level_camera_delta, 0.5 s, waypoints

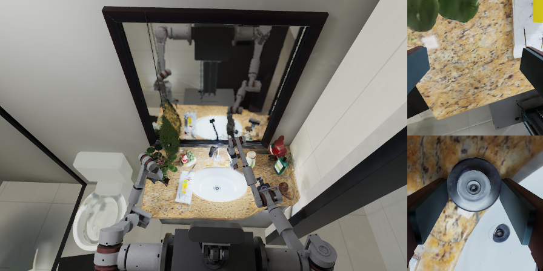R 215 1381 706, 16 98 6, 31 1 -95, 47. L -252 1274 521, 13 99 -4, 95 -14 -29, 77. Camera 1395, 0 82 57, 100 -1 0

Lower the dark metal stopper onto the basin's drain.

R500482499500500500491 L500500500500500500501
